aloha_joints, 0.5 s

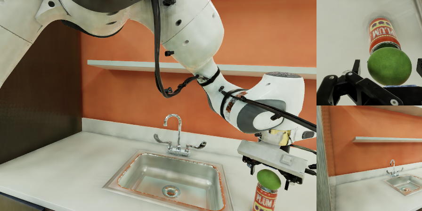R joints -52 33 -1 -98 15 148 -36, 463 -585 130, 27 -16 -95, 50 87 0, 83. Camera -72 -363 427, 95 28 -17, 29 -95 6
[-0.912, 0.581, -0.014, -1.713, 0.260, 2.582, -0.634, 0.99]

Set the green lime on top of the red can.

[-0.903, 0.577, -0.021, -1.717, 0.250, 2.581, -0.624, 1.00]
